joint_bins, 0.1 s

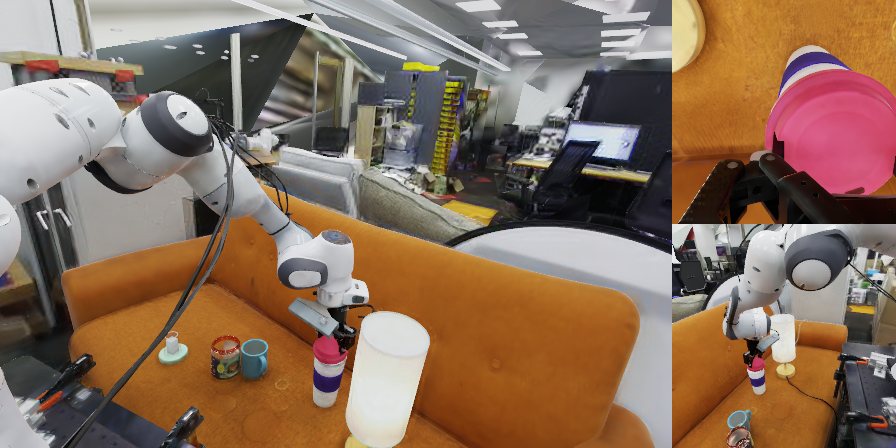R joints 16 73 -34 -91 70 145 -41, 615 -192 189, 7 1 -100, 30 95 4, 71. Camera -75 -454 820, 87 34 -34, 39 -92 7

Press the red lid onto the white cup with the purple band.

128 129 128 129 128 128 128 90
